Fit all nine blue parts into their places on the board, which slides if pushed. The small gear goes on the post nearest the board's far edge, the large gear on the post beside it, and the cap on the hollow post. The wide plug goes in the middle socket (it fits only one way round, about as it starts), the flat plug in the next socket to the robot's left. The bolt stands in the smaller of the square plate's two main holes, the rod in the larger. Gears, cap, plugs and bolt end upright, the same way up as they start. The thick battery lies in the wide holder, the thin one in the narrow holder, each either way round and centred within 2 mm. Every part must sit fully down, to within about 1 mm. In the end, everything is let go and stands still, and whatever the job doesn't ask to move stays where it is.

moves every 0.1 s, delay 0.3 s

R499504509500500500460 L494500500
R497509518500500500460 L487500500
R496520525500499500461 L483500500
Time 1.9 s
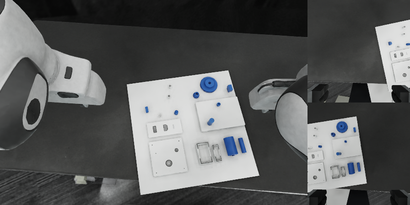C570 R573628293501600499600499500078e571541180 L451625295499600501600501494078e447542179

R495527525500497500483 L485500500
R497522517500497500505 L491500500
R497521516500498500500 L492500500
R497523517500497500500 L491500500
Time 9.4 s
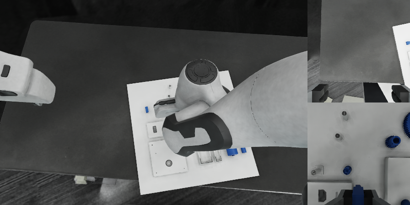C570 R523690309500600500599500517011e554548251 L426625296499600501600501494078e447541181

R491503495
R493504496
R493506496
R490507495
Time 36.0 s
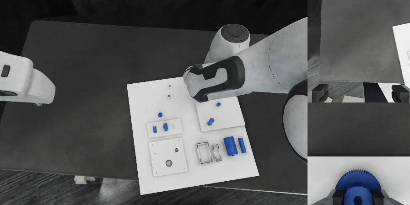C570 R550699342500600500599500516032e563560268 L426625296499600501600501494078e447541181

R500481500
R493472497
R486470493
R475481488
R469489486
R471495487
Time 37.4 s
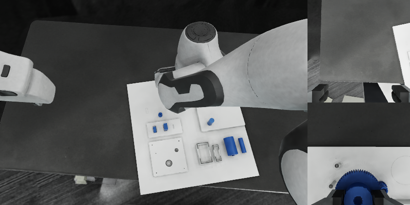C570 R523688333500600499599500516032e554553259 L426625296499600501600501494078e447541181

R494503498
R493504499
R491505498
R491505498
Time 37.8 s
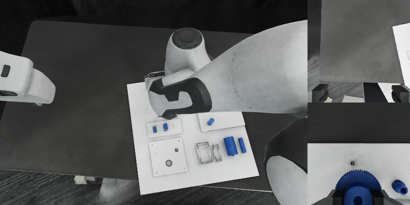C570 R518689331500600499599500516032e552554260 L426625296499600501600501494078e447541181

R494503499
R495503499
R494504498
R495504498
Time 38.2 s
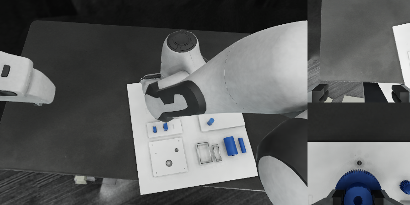C570 R515691330500600499599500516032e550555260 L426625296499600501600501494078e447541181

R497502500
hold
hold
hold
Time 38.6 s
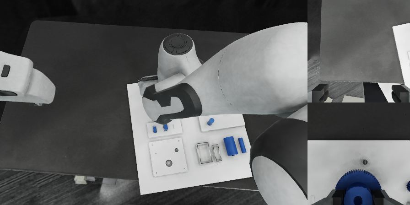C570 R513693329500600499599500516032e549556261 L426625296499600501600501494078e447541181

hold
R501503500
R500506500
R500506500
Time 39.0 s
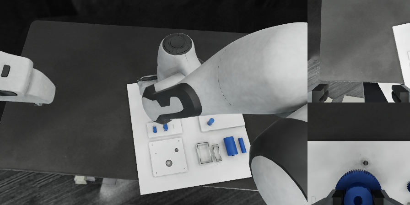C570 R513692329500600500599500516032e549557261 L426625296499600501600501494078e447541181

R500503501
R500501501
hold
R499501500
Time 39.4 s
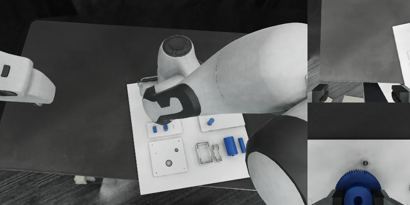C570 R513694329500600500599500516032e549557262 L426625296499600501600501494078e447541181

R499502500
R499502501
R500505501
R500507501
R500508500
R500508500
R500507501
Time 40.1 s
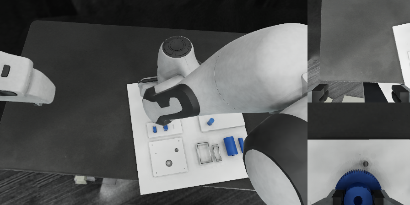C570 R513696329500600500599500516032e548558263 L426625296499600501600501494078e447541181

R500505501
R500503501
hold
hold
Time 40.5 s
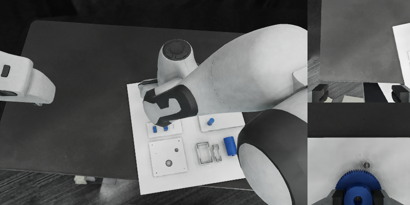C570 R513699329500600500599500516032e548560264 L426625296499600501600501494078e447541181

hold
R499500500501500500514
R499500500501500500510
R500500499500500500510
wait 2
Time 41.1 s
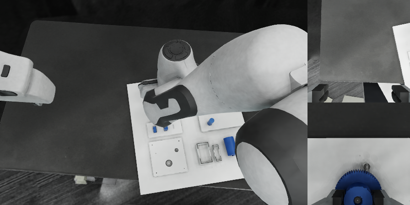C570 R513699329500600500599500516039e547560264 L426625296499600501600501494078e447541181

hold
hold
R499489500
R499479500
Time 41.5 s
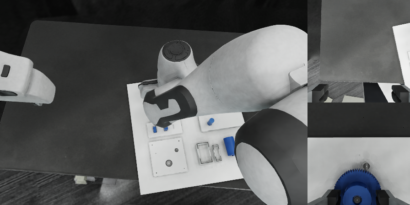C570 R513699329500600500599500516042e548559263 L426625296499600501600501494078e447541181

R514477501
R529483501
R526495501
R524500502
R520503501
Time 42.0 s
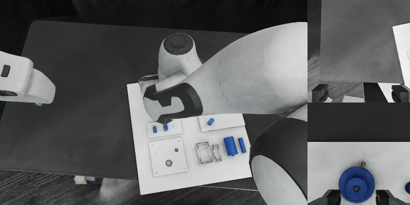C570 R518691330500600500599500516042e550556261 L426625296499600501600501494078e447541181

R527503502
R525501503
R510500500
R506502499
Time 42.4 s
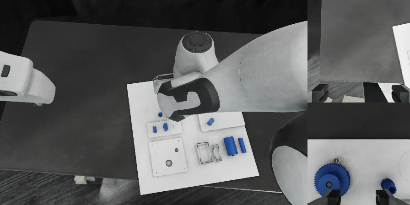C570 R529692331500600500599500516042e555554261 L426625296499600501600501494078e447541181

R508505500
R511505502
R510505502
R507504501
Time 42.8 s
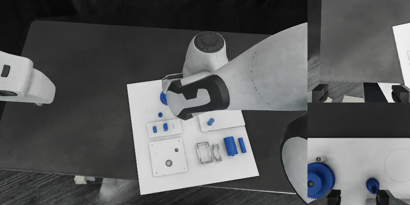C570 R533693331500600500599500516042e557554261 L426625296499600501600501494078e447541181

R506504500
R507504501
R507504501
R504502501
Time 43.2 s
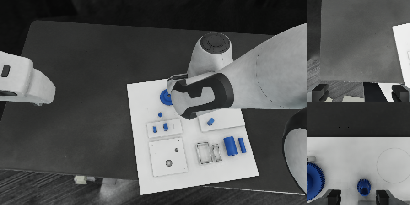C570 R536694331500600500599500516042e558555262 L426625296499600501600501494078e447541181

hold
hold
hold
hold
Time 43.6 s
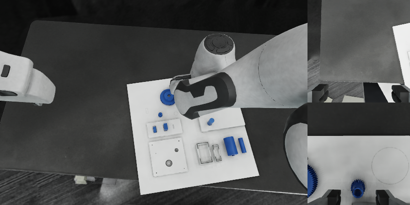C570 R538695332500600500599500516042e559555263 L426625296499600501600501494078e447541181

R500504500500500500487
R500507500500500500487
R500509500
R500508501501500500506
R500506501
R500505500
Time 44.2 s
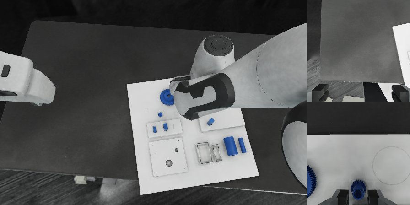C570 R538697331500600500599500516026e558556264 L426625296499600501600501494078e447541181

R500503500
hold
hold
hold
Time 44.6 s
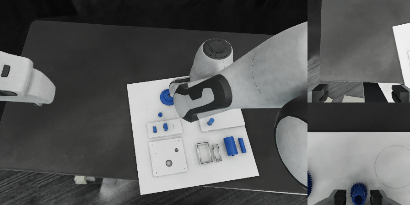C570 R538699331500600501599500516029e558558265 L426625296499600501600501494078e447541181

hold
R501500500499500500471
R501500500499500500471
R500500501500500500485
R500500501500500500486
R500501500500500500486
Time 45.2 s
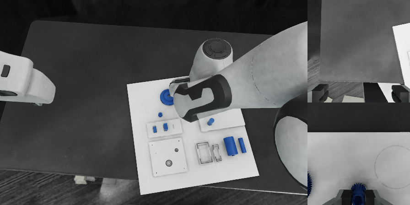C570 R538699331500600500599500516014e558558265 L426625296499600501600501494078e447541181

R496493501
R492486502
R480481505
R472482507
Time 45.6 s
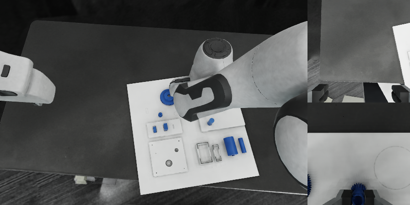C570 R538699332500600500599500516014e557557265 L426625296499600501600501494078e447541181

R468490509
R473494509
R479497508
R483497506
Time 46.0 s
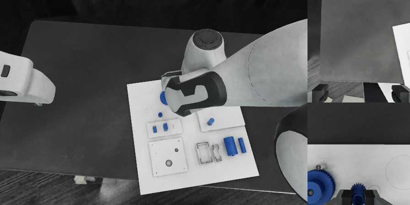C570 R527692335500600500599500516014e555556263 L426625296499600501600501494078e447541181

R490498503
R492501502
R493503503
R490503503
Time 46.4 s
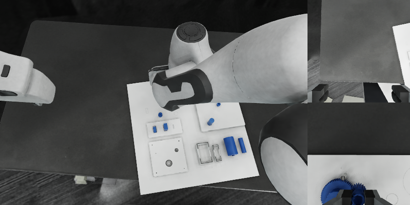C570 R521691337500600500599500516014e552557263 L426625296499600501600501494078e447541181

R491502502
R493501502
R494501503
R493502503
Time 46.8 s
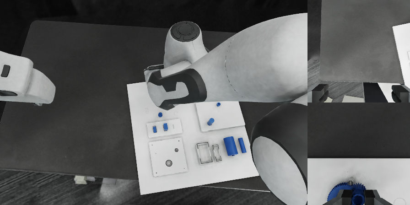C570 R517692338500600500599500516014e551559264 L426625296499600501600501494078e447541181

R494502502
R497501501
hold
hold
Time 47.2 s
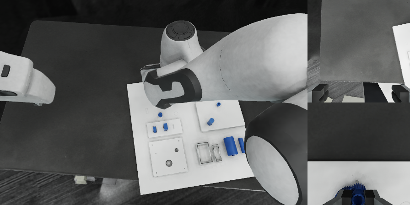C570 R514693339500600500599500516014e550560265 L426625296499600501600501494078e447541181

hold
R501502500
R501505499
R500505499
R500504500
R499502501
hold
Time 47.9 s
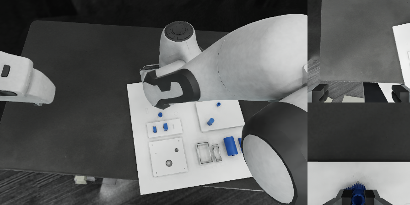C570 R515694339500600500599500516014e549560265 L426625296499600501600501494078e447541181

R500502500
R500502500
R500503500
R500505500
R500508500
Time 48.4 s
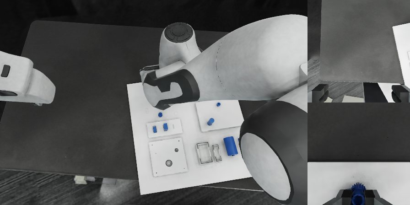C570 R515695339500600500599500516014e549561266 L426625296499600501600501494078e447541181

R500509501
R500509501
R500508500
R499504500
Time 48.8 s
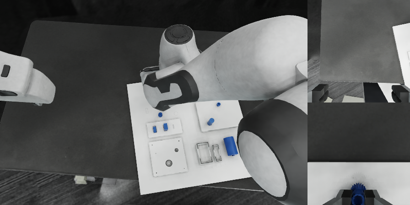C570 R515697339500600500599500516014e549562267 L426625296499600501600501494078e447541181

hold
hold
hold
hold
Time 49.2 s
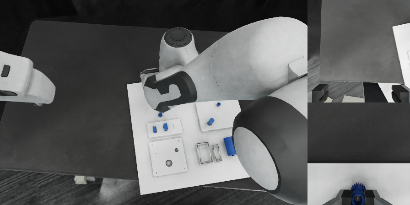C570 R514699339500600500599500516014e548564268 L426625296499600501600501494078e447541181

R500500500500500500514
R500500500500500500512
R500500500500500500512
R500500500
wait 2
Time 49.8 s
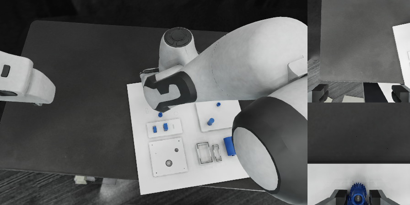C570 R514699339500600500599500516028e548564268 L426625296499600501600501494078e447541181

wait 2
R500490500
R500480500
R513476494
R525480488
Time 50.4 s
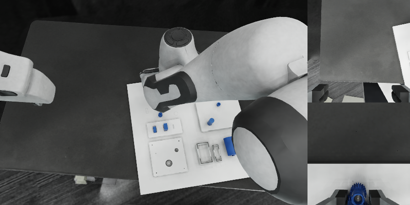C570 R514698339500600500599500516025e549562267 L426625296499600501600501494078e447541181

R522492490
R522495491
R523496489
R533495485
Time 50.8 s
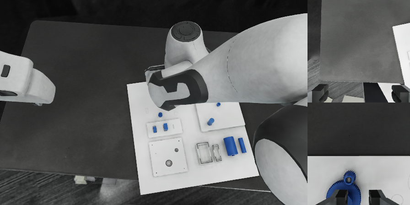C570 R520691337501600500599499516025e552557263 L426625296499600501600501494078e447541181

R536495486
R532498486
R530500486
R531501487
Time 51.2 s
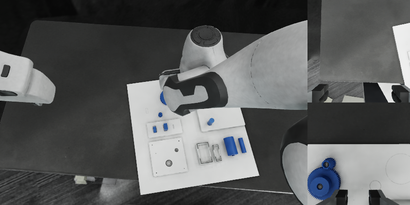C570 R531689332500600500599500516025e557553260 L426625296499600501600501494078e447541181

R529502488
R524503489
R519502491
R510500495
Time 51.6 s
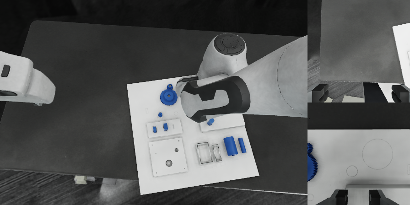C570 R544689327500600500599500516025e561550257 L426625296499600501600501494078e447541181

R508502496
R508504496
R510505496
R509504497
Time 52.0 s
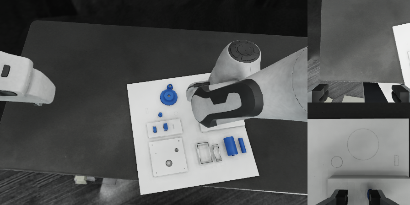C570 R550690324500600500599500516025e564549256 L426625296499600501600501494078e447541181

R506503498
R505504497
R507504497
R507504497
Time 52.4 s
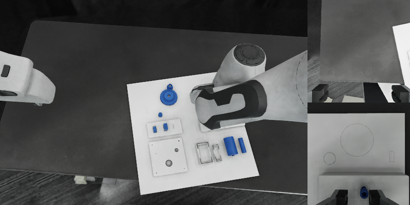C570 R554692322500600500599500516025e565549257 L426625296499600501600501494078e447541181

R504502499
hold
hold
hold
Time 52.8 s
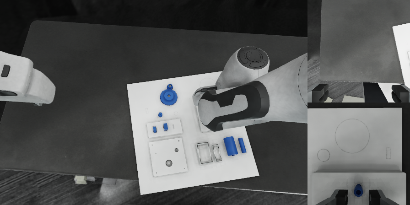C570 R556693321500600500599500516025e566550257 L426625296499600501600501494078e447541181

R499504500
R499507500
R499509500
R499505501
R500504501
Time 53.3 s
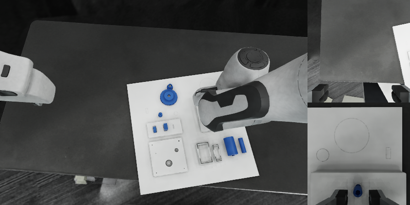C570 R556694321500600500599500516025e566550258 L426625296499600501600501494078e447541181

R500505501
R500508500
R500505500
hold
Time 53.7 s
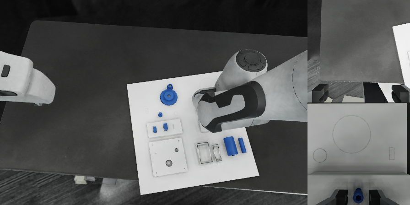C570 R556697321500600500599500516025e566552260 L426625296499600501600501494078e447541181

hold
hold
hold
R500499500500500500474
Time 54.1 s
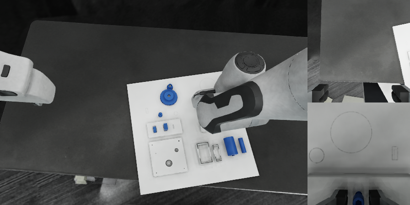C570 R556698321500600500599500516025e565553261 L426625296499600501600501494078e447541181

R500499500500500500474
R500500500500500500488
R500500499500500500489
R500500500500500500489
R500489500
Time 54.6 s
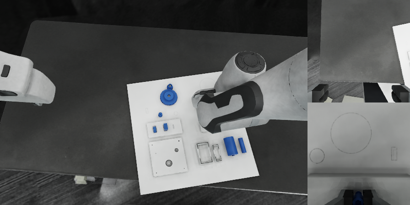C570 R556698321500600500599500516011e566551260 L426625296499600501600501494078e447541181

R500479500
R496467494
R491464489
R482475480
R478486475
R476494473
